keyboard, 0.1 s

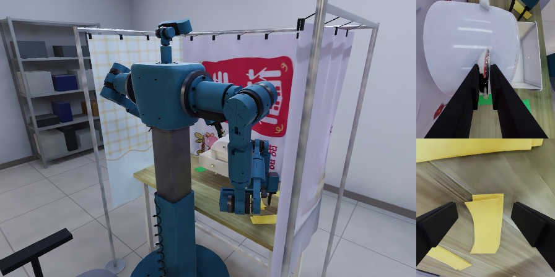R 259 716 1050, 0 100 1, -100 0 -2, 71. L 77 484 1434, 41 85 -34, -63 -1 -78, 12. Camera 750, 0 34 94, 100 0 0

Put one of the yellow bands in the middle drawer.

R> f3 L> x5
